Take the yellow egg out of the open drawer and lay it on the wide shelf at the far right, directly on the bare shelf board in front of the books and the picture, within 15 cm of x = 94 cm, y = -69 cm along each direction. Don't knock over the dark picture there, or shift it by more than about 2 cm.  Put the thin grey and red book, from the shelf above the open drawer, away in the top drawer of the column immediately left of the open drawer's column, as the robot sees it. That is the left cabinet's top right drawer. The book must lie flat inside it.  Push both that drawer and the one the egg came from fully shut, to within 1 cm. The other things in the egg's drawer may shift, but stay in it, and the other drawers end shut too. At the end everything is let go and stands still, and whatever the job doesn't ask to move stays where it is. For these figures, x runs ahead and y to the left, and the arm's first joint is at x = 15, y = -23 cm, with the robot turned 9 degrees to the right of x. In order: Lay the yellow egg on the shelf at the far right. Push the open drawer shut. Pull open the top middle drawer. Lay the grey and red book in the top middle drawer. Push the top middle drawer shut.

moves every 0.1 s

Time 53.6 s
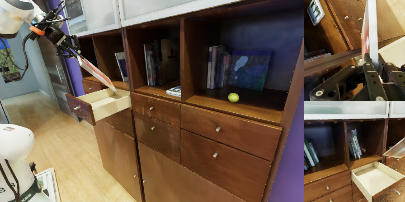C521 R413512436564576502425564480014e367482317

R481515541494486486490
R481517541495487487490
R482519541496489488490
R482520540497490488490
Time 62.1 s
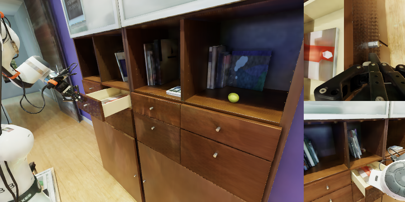C521 R387577464569572498442554439001e368481359

R540499555502498501499
R540499554502498501499
R540499554502497500499
R540499555502497500499
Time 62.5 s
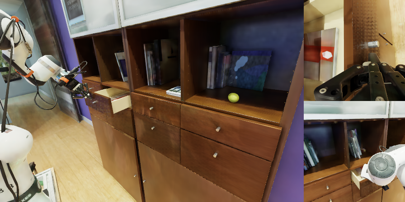C521 R396577475569573498441553439001e371483367

R541499555502497500499
R541499555502497500499
R539499553502497500499
R536499550502497500499
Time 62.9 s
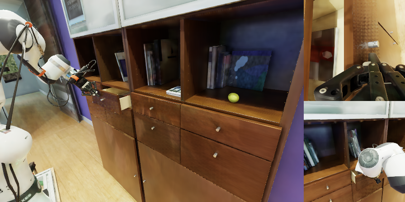C521 R406577485569573497441553439001e375486375

R532499545502498500499
R527499540502498500499
R523499536502497500499
R520498532502497500499
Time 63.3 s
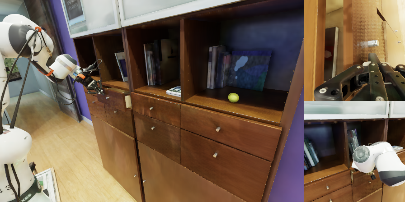C521 R412577491568573497441553439001e377489381

R518498528502497499499
R517498526502497499499
R517497524502497499499
R517497524502498499499
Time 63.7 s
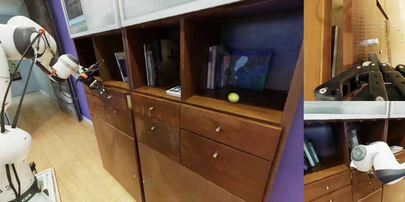C521 R414577494568573497441553439001e378490383

R518497523502498499499
R516497522502498499499
R514497519502497499499
R512497517502497499499
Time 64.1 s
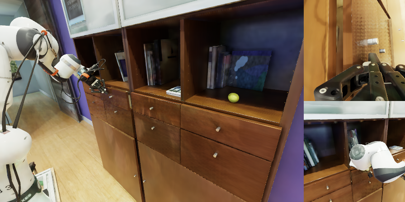C521 R415577496568573497441553439001e379491384

R511497515502497499499
R510497515502497499499
R510497515502497499499
R510497514502498499499
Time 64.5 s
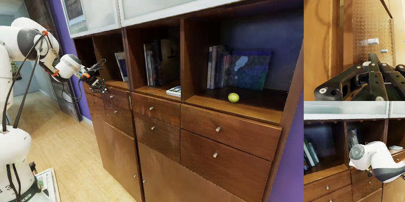C521 R417577498568573499442553439001e379491385

R508498511
R504498507
R501499503
hold
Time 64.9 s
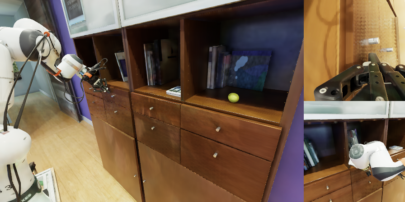C521 R418577500569573500442554439001e380492386

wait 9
R492496493
R484492485
R476483476501500500520
R469475466500500500519
R464465456500501500540
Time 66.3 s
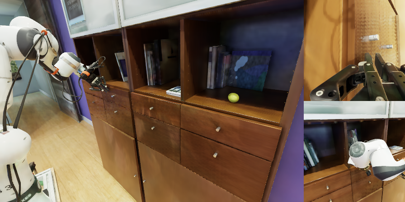C521 R414572500569573503444556439017e379490383

R462459447498502500540
R465461445497502500540
R469466447497502500540
R478481455497503500540
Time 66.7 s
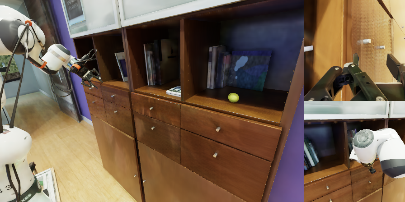C521 R406559493569572505444557439055e375486375

R485494463497503501538
R490503469496503501528
R492507473496503501519
R492507474496503501510
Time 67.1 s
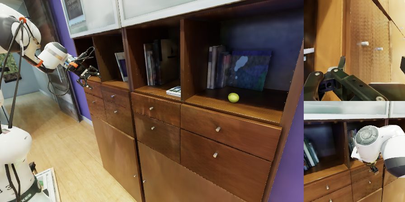C521 R405558491569572504444557439088e374484371

R492506475496503501500
R493503478497502501500
R494500484
R496498491
